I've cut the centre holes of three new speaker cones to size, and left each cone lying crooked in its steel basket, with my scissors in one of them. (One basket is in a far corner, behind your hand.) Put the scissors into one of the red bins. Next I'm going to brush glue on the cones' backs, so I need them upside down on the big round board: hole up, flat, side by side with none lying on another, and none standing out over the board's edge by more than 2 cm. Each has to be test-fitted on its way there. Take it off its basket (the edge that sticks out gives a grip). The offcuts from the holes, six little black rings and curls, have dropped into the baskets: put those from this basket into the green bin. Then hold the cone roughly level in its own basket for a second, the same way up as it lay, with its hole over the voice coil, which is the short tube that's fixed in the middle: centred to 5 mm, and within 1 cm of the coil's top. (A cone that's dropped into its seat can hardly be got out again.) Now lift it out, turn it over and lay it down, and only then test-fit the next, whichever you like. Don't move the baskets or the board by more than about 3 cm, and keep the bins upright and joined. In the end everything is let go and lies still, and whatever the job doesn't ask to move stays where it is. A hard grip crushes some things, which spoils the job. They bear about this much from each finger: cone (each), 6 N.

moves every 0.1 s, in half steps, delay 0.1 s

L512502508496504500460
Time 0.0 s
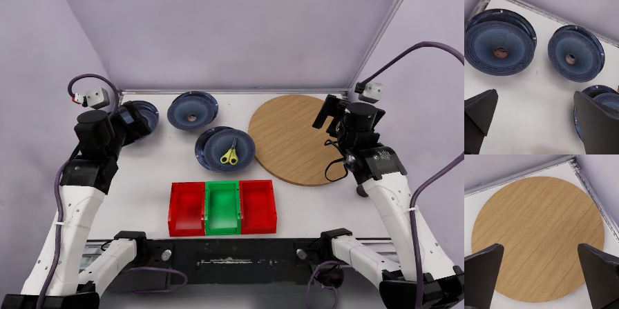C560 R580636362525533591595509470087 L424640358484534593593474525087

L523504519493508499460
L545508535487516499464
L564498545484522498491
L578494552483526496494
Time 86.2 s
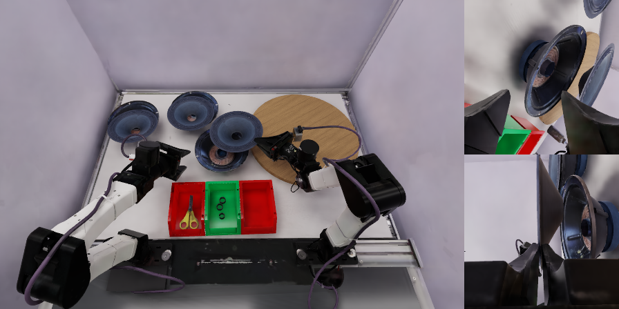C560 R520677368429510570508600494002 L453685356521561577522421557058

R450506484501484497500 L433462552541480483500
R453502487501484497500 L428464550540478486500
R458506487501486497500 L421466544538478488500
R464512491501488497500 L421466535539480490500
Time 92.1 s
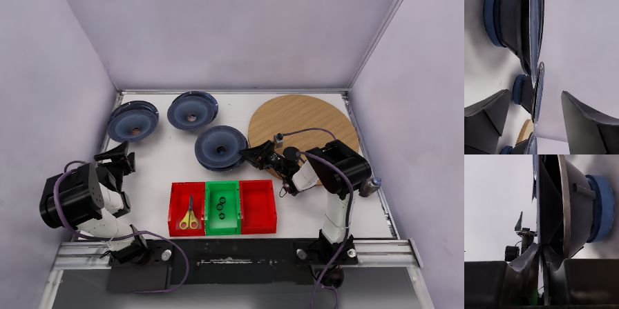C560 R509689364421510561509599496002 L403687366479516596498401516058

R505506491
R505506491
R504506494
R504506494
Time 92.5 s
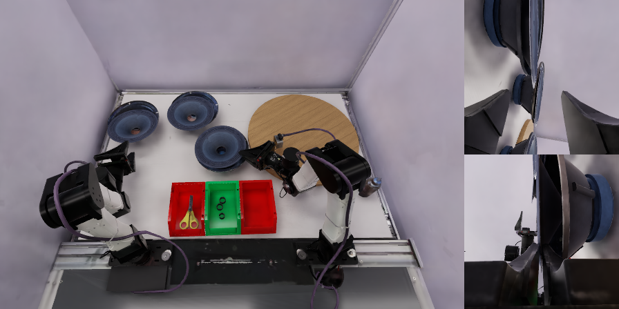C560 R509689363421509561509600497002 L403687366479516596498401516058

R503504497
R502504499
hold
hold
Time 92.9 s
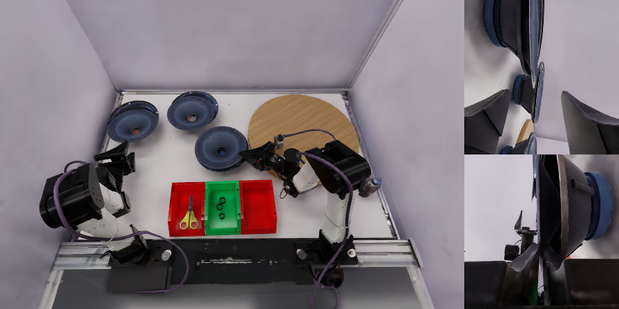C560 R509689363421509561509600497002 L403687366479516596498401516058

hold
hold
hold
hold
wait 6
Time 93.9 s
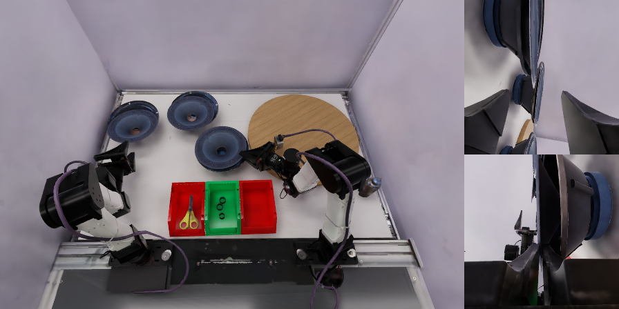C560 R509689363421509561509600497002 L403687366479516596498401516058

hold
hold
hold
hold
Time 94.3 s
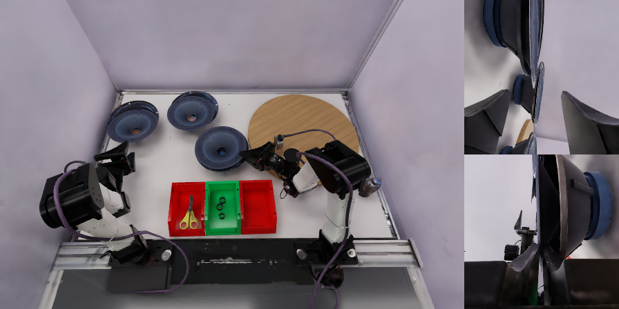C560 R509689363421510561509599496002 L403687366479516596498401516058

hold
hold
hold
R501492502
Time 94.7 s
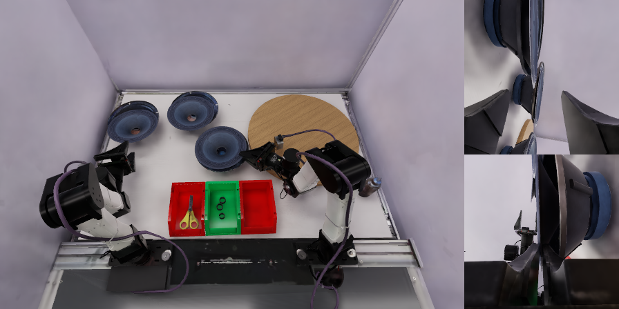C560 R509690363421510561510599496002 L403687366479516596498401516058

R501484502
R499468503
R499450503
R499426503
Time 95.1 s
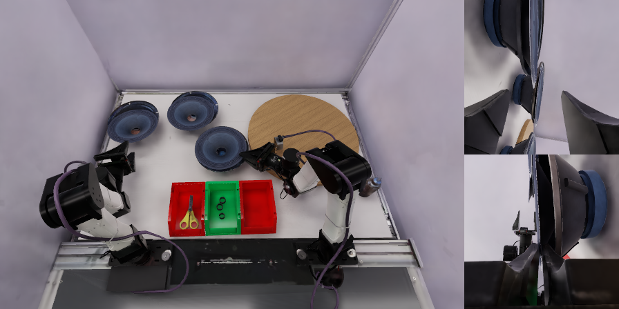C560 R510690363421513560511599493003 L403687366479516596498401516058

R499410503508500503500
R505406511514502498500
R508406518521504493500
R515412526528506484500
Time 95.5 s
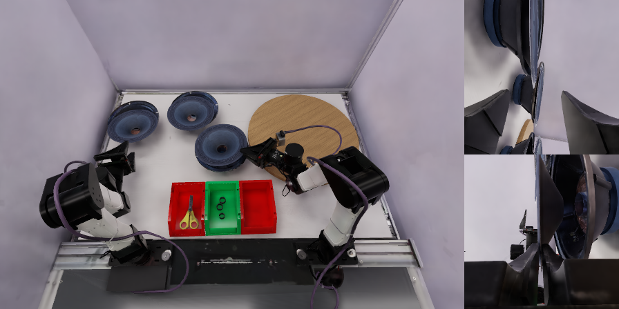C560 R510680362421512560512599495002 L403686366479516596498401516058

R523420529536508476500
R533426532540512470500
R540430533544514466500
R544430532545514462500
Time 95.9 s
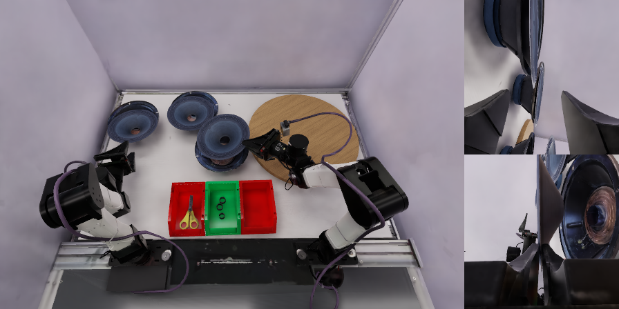C560 R513672366425513564524597507002 L403686366479516596498401516058

R547428530548514458500
R551428529549514458500
R552430526549514456500
R555436523546512455500
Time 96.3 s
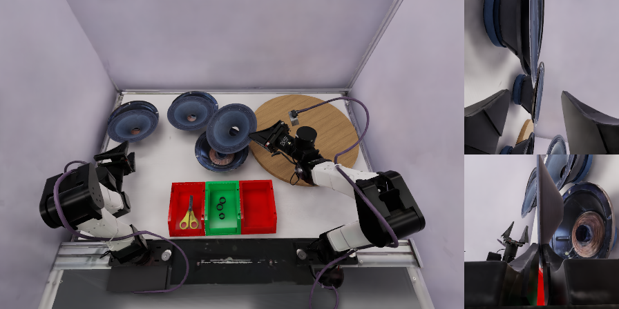C560 R519665369431515571542588523002 L403686366479516596498401516058

R556438520545512453500
R558442519545512453500
R558448519545512453500
R558454519545512451500
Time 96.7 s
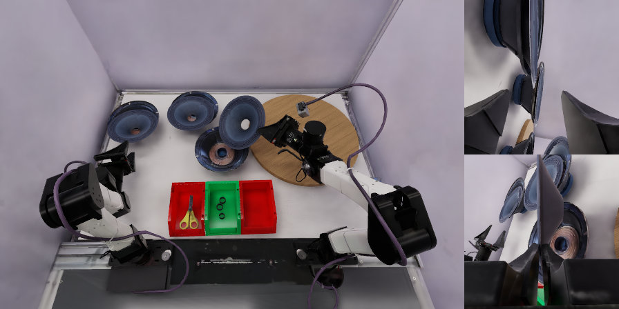C560 R526661371437517576561572534002 L403686366479516596498401516058

R560458520545512451500
R561460522545512451500
R562460524545510451500
R562466528544510449500
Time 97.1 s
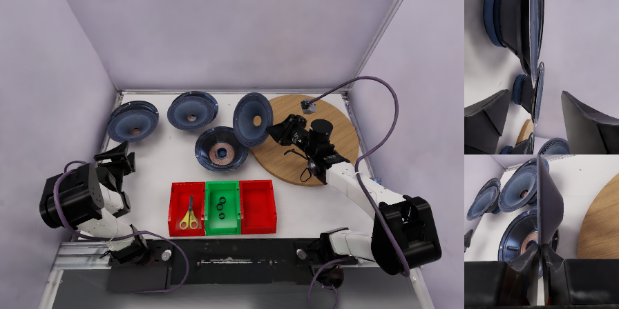C560 R534661372445520581576550540002 L403686366479516596498401516058

R560470529541510448500
R561474531541510448500
R561478533541510448500
R562484535540510446500
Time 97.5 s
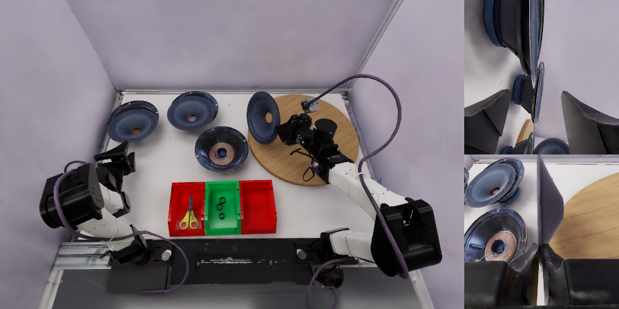C560 R543663376453522585588522543002 L403686366479516596498401516058

R562494535540510446500
R563504537538508445500
R563512537535508444500
R565512536533508445500
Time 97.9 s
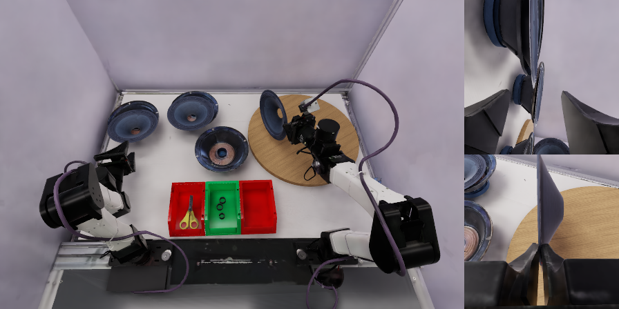C560 R550667380460523588591498542002 L403686366479516596498401516058

R563504537535508444500
R563498537535508444500
R564496538534508442500
R564492538533508443500
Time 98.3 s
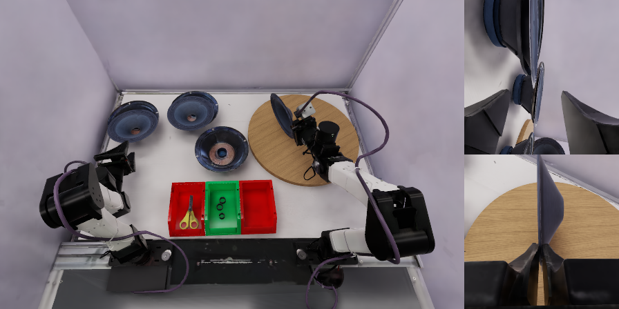C560 R558673384468525591587471539002 L403686366479516596498401516058

R564490538531508444500
R564488538529508445500
R561486537528508443500
R559482538527506445500
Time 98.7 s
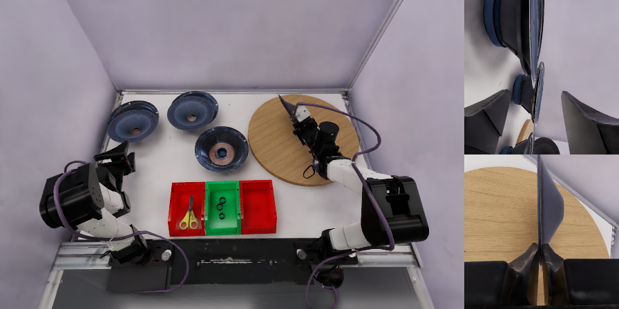C560 R566677389476527593577447535002 L403686366479516596498401516058

R557478539525506446500
R556472540526506448500
R556468541525506451500
R553464543526506452500
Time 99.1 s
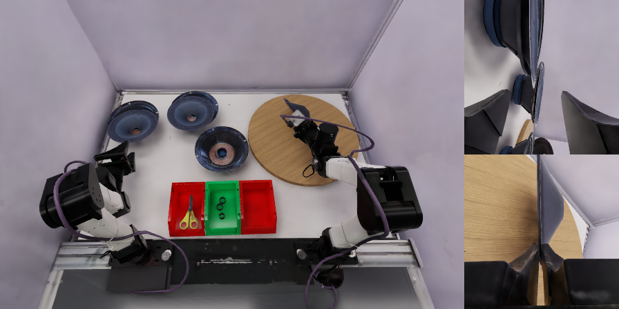C560 R573682392483530594561428534002 L403686366479516596498401516058

R552458546524506453500
R550454546525506455500
R547450545525504457500
R546450543524504459500
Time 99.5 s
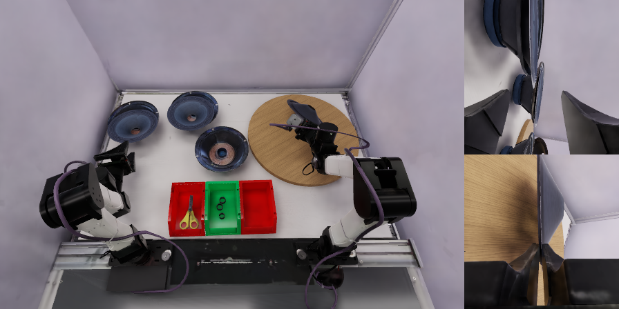C560 R579684396490531594545417532002 L403686366479516596498401516058

R543454541522504460500
R540454539523504462500
R538454538521504463500
R539456536522504465500
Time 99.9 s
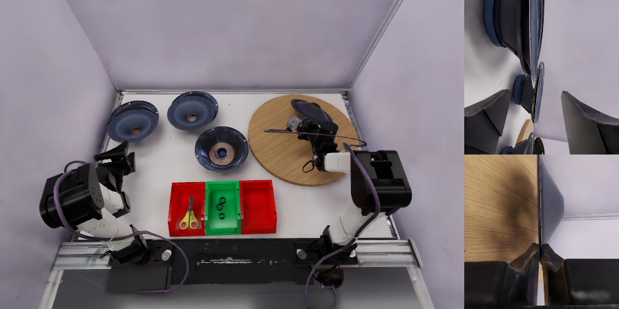C560 R585687399496532595527409532002 L403686366479516596498401516058

R539456536521504467500
R535456533522504469500
R533458532521504472500
R530460531521504472500
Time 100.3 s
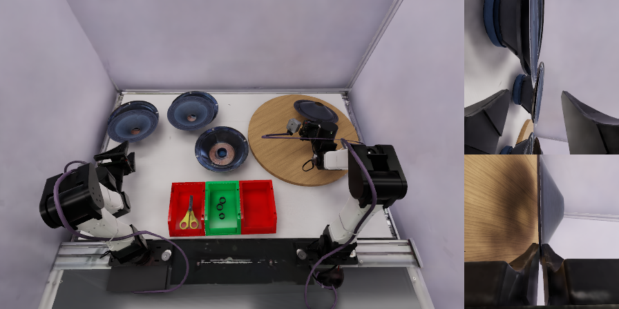C560 R589689401500532595514406532002 L403686366479516596498401516058

R530462531520504474500
R526472526520504481500
R521480524521504487500
R516484522521502493500
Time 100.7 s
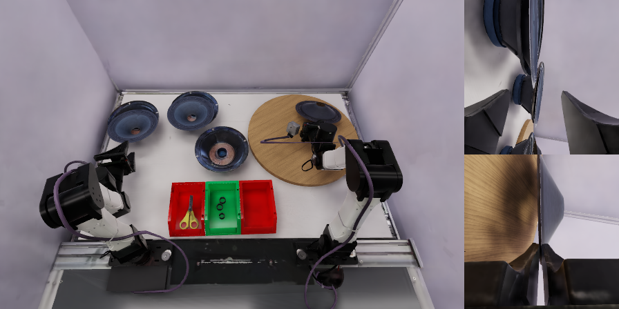C560 R591692403503533595507406532002 L403686366479516596498401516058

R512484519522502495500
R511474515521502498500
R510476513519502499500
R510478509515502500500
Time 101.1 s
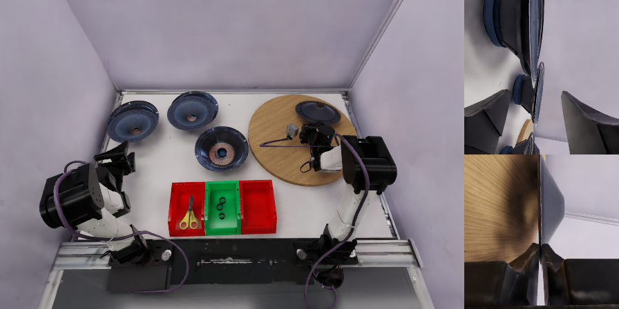C560 R591695404503530595505405530002 L403686366479516596498401516058

R510482509515502500500
R509486507513502501500
R509490507513502501500
R509488505511502500500
